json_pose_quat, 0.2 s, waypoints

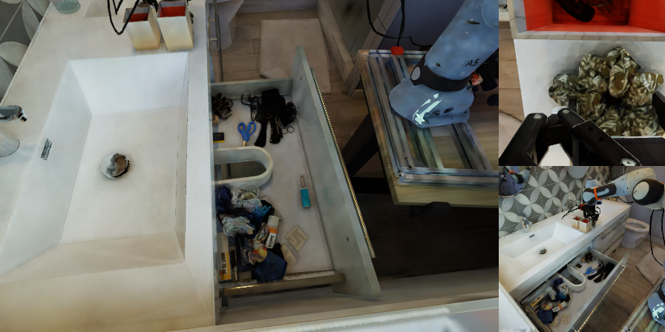R 737 -199 21, -1 -1 -100, 99 15 -1, 68. Camera 473 512 435, 2 -45 -89, -100 -5 0
{"arm": {"position": [0.737, -0.199, 0.021], "rotation": [0.000, -0.652, -0.758, 0.008], "gripper": 0.068}}

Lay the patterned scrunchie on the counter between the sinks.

{"arm": {"position": [0.740, -0.200, 0.018], "rotation": [0.003, -0.652, -0.758, 0.003], "gripper": 0.029}}
